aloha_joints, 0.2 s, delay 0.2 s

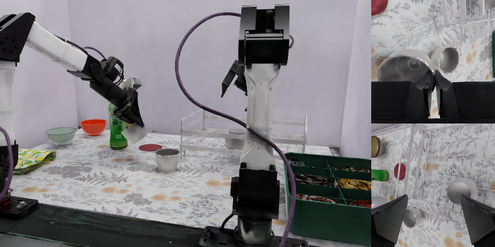R joints 3 108 95 -26 -22 21, 502 -201 211, 70 41 -59, 9 -87 -49, 86. L joints -18 98 69 -17 25 -25, 387 93 136, 48 -59 -65, -22 -80 56, 4. Camera -545 -325 374, 94 27 -23, 27 -96 0
[-0.316, 1.708, 1.210, -0.301, 0.431, -0.431, 0.05, 0.054, 1.879, 1.651, -0.454, -0.386, 0.369, 1.00]

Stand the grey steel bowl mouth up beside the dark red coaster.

[-0.394, 1.800, 1.358, -0.529, 0.188, -0.232, 0.00, 0.119, 2.038, 1.858, -0.746, -0.127, 0.236, 1.00]
